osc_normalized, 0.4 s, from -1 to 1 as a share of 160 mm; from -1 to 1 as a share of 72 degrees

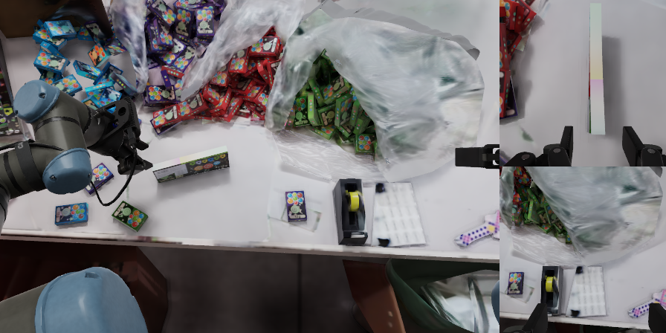R 378 -358 423, 46 1 -89, 0 -100 -1, 88. L 535 254 141, 11 -41 -91, -97 -26 0, 48. Camera 81 22 1023, 43 -1 -90, -2 -100 0

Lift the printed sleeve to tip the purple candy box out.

[0.000, 0.000, 0.000, 0.000, 0.000, 0.000, -1.00, 0.018, -0.133, -0.359, 0.000, 0.000, 0.000, -0.09]
